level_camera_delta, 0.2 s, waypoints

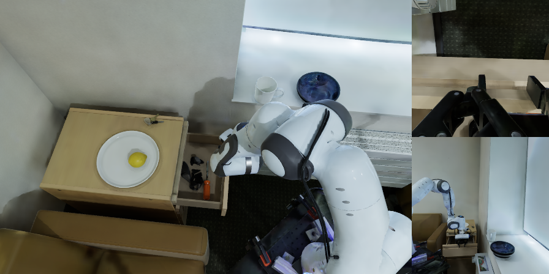R 108 1199 469, -7 100 2, -10 1 -99, 50. Camera 1321, -1 89 45, 100 1 0

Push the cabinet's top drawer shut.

R450499506499501503499
